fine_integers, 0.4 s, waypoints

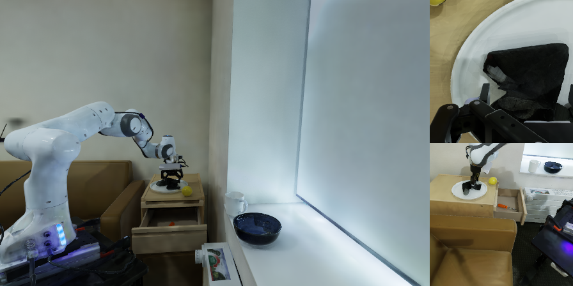R 766 249 236, 16 6 -98, -61 79 -5, 88. Camera -205 -846 709, 79 60 -13, 60 -80 1
76632,24936,23588,-9642,28065,39,8812

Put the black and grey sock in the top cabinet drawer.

77776,25454,21744,-9416,28004,22,8875
